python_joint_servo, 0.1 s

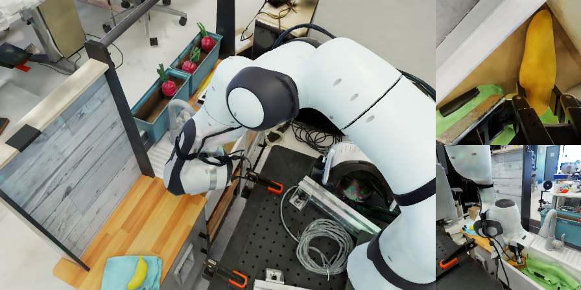R joints -16 71 7 -102 35 188 -8, 571 -136 -65, 23 -1 -97, 64 75 14, 25. Camera 223 340 915, 28 -54 -79, -89 -46 0
arm.servo_j([-0.281, 1.233, 0.126, -1.772, 0.604, 3.277, -0.139])
arm.gripper.move(0.025)

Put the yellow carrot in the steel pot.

arm.servo_j([-0.274, 1.120, 0.118, -1.873, 0.615, 3.263, -0.138])
arm.gripper.move(0.000)
